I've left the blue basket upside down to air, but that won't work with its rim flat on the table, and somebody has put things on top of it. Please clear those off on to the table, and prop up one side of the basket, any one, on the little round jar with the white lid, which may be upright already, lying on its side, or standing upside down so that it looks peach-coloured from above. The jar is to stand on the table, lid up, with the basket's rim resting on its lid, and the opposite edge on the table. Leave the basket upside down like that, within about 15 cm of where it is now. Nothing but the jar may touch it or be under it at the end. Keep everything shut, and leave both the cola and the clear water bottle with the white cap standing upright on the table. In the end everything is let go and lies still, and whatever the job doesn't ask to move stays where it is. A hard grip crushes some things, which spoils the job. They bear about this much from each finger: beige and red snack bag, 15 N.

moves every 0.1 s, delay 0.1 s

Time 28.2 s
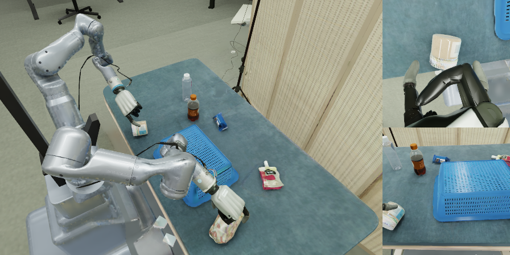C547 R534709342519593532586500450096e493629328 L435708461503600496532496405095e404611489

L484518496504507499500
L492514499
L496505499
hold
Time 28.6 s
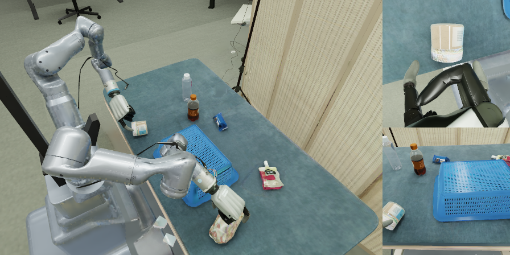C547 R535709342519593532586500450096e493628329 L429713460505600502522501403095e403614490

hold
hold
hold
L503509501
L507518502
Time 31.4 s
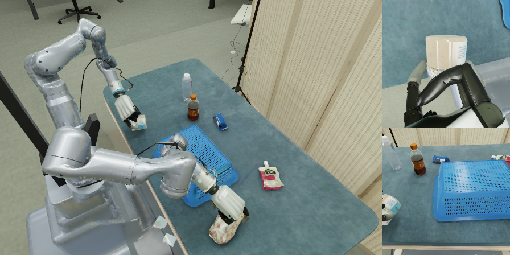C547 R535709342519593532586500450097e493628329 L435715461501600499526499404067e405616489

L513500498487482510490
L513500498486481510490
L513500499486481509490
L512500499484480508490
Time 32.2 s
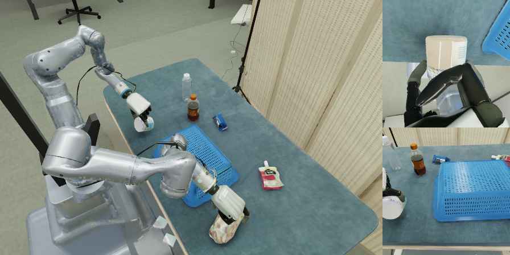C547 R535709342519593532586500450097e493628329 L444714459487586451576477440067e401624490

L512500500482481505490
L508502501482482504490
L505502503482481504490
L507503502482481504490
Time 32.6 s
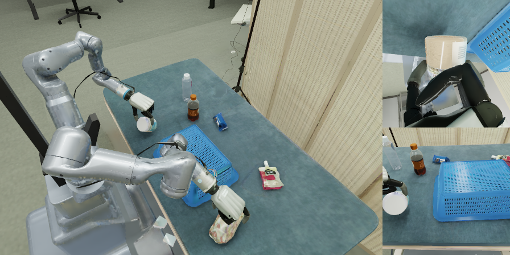C547 R535709342519593532586500450097e493628329 L447714459496572431589471465067e397629490

L511502500481481504490
L513502498481482505490
L513502499481482505490
L513501499480482505490
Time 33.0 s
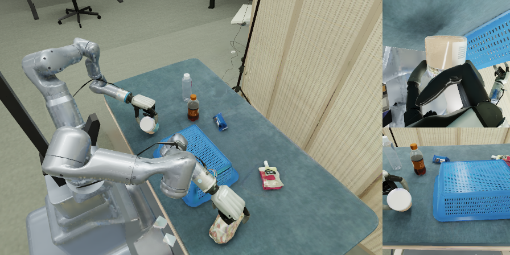C547 R535709342519593532586500450097e493628329 L451715459511551415596473497067e393634489

L513502498480483506490
L514503498480483506490
L514503498480483505490
L515504498480483504490
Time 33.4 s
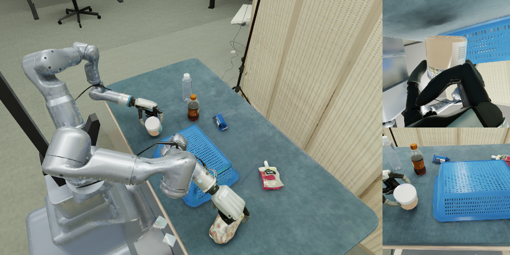C547 R535709342519593532586500450097e493628329 L457716459530528409595485526067e392638488

L516505497479483504490
L515511497484487502490
L513518498490491501490
L508520500496495501490
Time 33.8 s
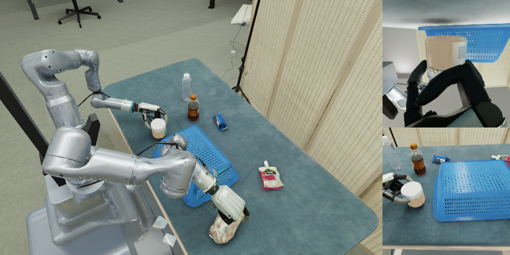C547 R535709342519593532586500450097e493628329 L463719458547507412588498547067e391644486

L503518500
L501510500
L500505501
L499504501500500501540
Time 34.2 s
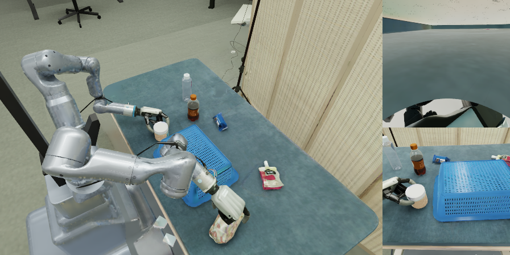C547 R535709342519593532586500450097e493628329 L464723457549505413587499549067e391649483

L498504501500500501540
L498504501500500501529
L499502500500500500508
hold
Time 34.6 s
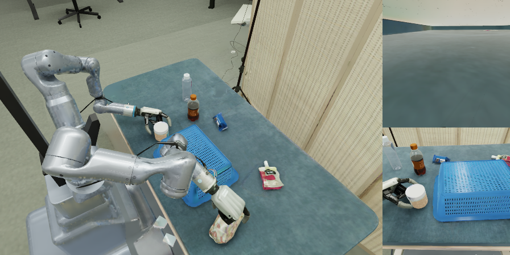C547 R535709342519593532586500450097e493628329 L464724458549505413587499549094e391649483

hold
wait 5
R499501507503494500500 L493492513
R498502514506488499500 L485484525500500501500
R498504516509483500495 L496479514508498510494
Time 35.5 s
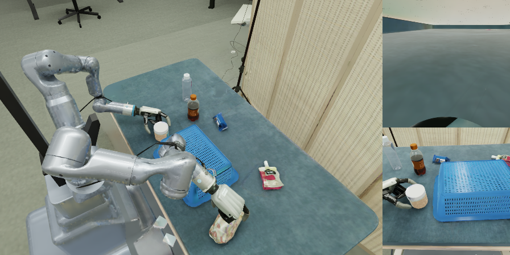C547 R534709344517592536589501455097e493627327 L462722460549504413587500549094e391646484

R498505517511479500495 L511477491515497519494
R498505516511478500491 L523473478513498521487
R496506515511478501493 L525476481513498522489
R497505515511478501491 L525480484513498522490
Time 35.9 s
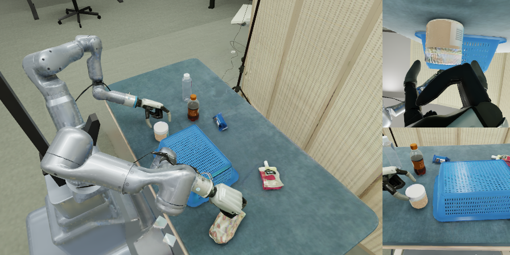C547 R534711352504585553598506483092e492623315 L466716460546536419585510552087e400626489

R497505515510477501495 L525484485514498521495
R496505516510477501492 L528489483515499521500
R496505516510477500495 L530494479515501521500
R497503517510477500500 L526505477509501513500
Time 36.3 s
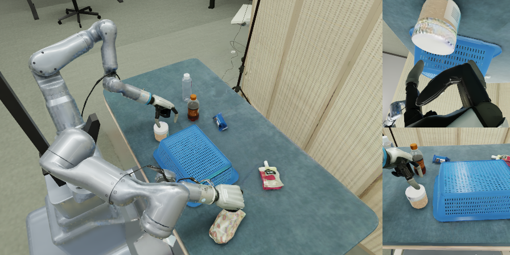C547 R533712359485575564599507515081e487619302 L475712455532566432578523558079e423607476

R497502518510477500500 L523514474503500505500
R498500521510477500500 L508515486
R496502523510477500500 L504504493
R492511521505485500500
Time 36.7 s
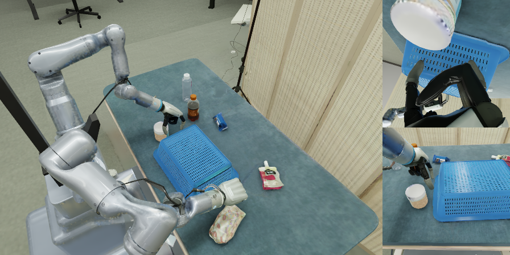C547 R533712368464563569589502545079e481622294 L482716448525572435577526559079e434604462

R490521518500492499500
R492515511
R497504505
hold
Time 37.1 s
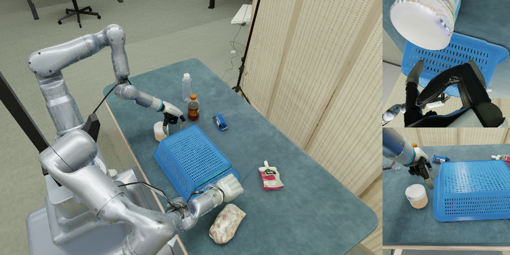C547 R530717374457562566584501554079e479630294 L482715448525572436576526559079e434604462

hold
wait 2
R496500506 L503500495
R493500511 L506500490
R491500513 L508500488
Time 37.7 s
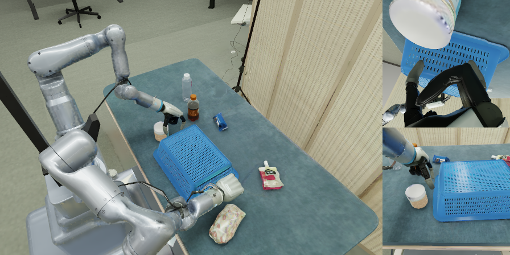C547 R530717375458563566584500554079e479630294 L483715447525572436576526559079e434604461

R492500511 L508500489
R493500510 L507500490
R493500510 L506501490
R494499507502500502500 L505496491500500500500
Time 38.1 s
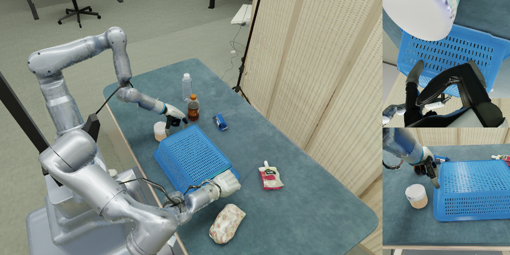C547 R529717378459563566585499553079e480630295 L485715444526573437576525560079e436604457

R494499506504499503500 L504490490501501501500
R495498503506499505500 L506480487503501503500
R496498501508499506500 L509473485505501504500
R498498499509498506500 L512468481506501504500
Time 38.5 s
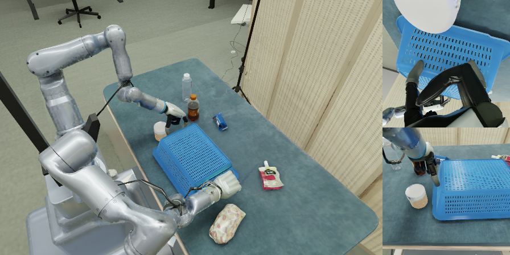C547 R529716377457557570586500552079e479631295 L485711444522578442574525562079e437599452

R498498499509497506500 L513465479506501504500
R498498499508497505500 L514466478505501504500
R498498500508497504500 L514468479505500503500
R499497502507497503500 L513475481504500502500
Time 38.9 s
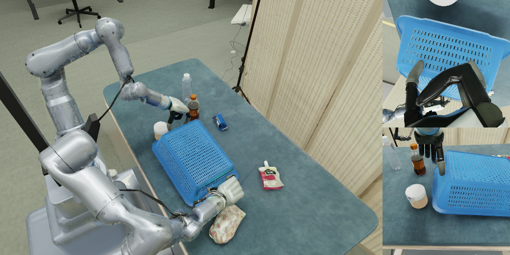C547 R530716374453543577586502551079e478632294 L488699439514587452573523564079e437589441

R498496503505497502500 L511482482502500501500
R497496506503498501500 L507491488
R497496507 L505497490
R497495508 L503500491
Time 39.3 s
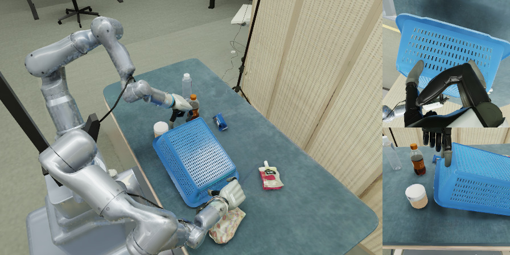C547 R530717373451539578585502552079e480631296 L490692437513589457572522566079e437587436

R497495508 L504500491
R497495508 L503500491
R496496508 L503500492
R496496508 L503500492
R496495508 L503500491
R496495508 L503500491
R496496508 L503500492
R496496508 L503500492
R496496508 L503500491
R496496508 L503500491
R491496511 L498500495
R485496515 L492500498
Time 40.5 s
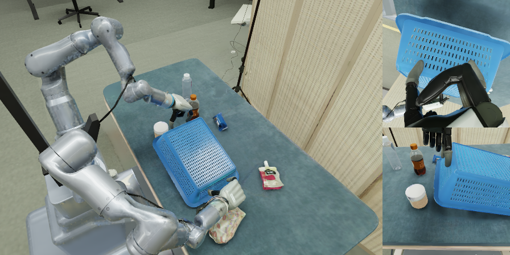C547 R530717373451539578585502553079e479631296 L490692437513589457572522566079e437586437

R479495519503499501500 L486500503
R475495521504499501500 L482500506
R472495523504500502500 L479500508
R471495524503500502500 L478500509
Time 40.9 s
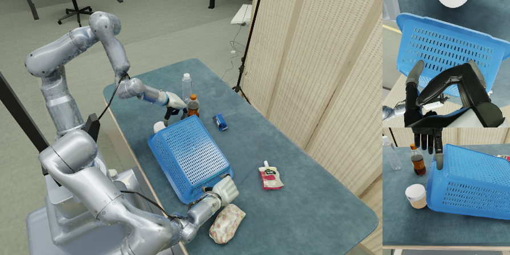C547 R524717377451540577584501554079e477633293 L483692440513589456572522566079e435584440

R471495523503500503500 L479500509
R472495522504500503500 L481500508
R476495520503500501500 L484505507497502499500
R478496519501500500500 L485509506496502498500
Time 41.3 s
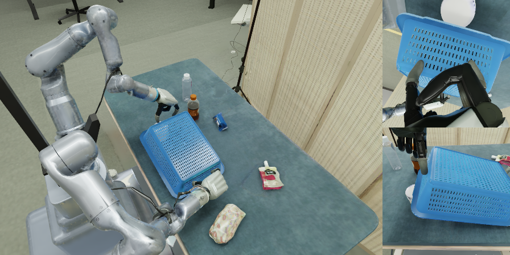C547 R515717383451541577584501554079e472637291 L474693446513589456572522566079e433582445

R484497515500500501500 L491511503496501498500
R489498512500500502500 L497511500496501498500
R492499510500500501500e500504502 L501511497496502498500
R491499510500499500500e500504503 L500511497496502498500
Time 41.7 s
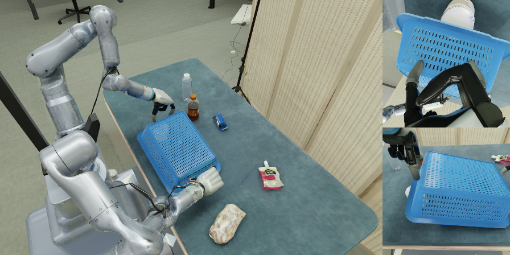C547 R512717386453544576585500553079e471639291 L470696450516587453572522566079e432584450

R491499508 L501507495496502498500
R491499507 L502503493497502499500
R491499507 L502502492
R492499507 L502502492
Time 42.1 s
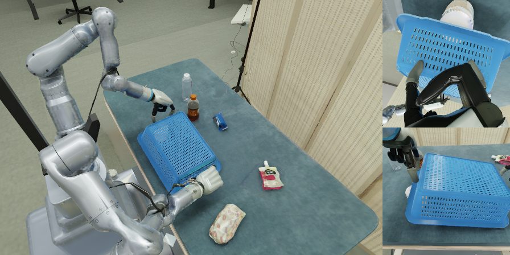C547 R512717386454545576585500552079e471640291 L470698451517586452573522565079e432586453

R492499507 L502502493
R491499507 L502502493
R491499507 L502502492
R492499507 L502501492
R492499507 L502502493
R491499507 L502502493
R491499507 L502502492
R492499507 L502501492
R492499507 L502502493
R493499505 L500501495
R495500502 L498500498
R498501497 L496499502
R503502493 L494498506
